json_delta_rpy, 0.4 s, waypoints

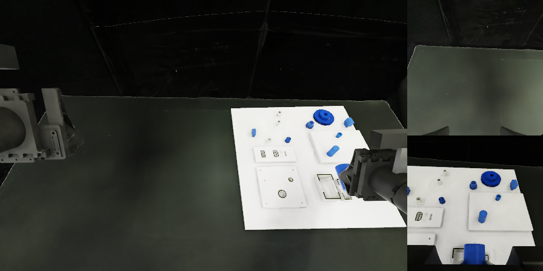R 321 -344 84, 77 -2 -64, 1 -100 5, 28. L 330 253 234, 75 0 -67, 1 -100 1, 73. Camera 136 -12 539, 56 1 -83, 0 -100 -2

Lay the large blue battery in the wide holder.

{"right": {"position": {"x": -8.2, "y": 13.4, "z": -14.4}, "rotation": {"roll": 0.7, "pitch": 2.7, "yaw": -0.8}, "grip": 0.00}, "left": {"position": {"x": 0.0, "y": 0.0, "z": -0.1}}}
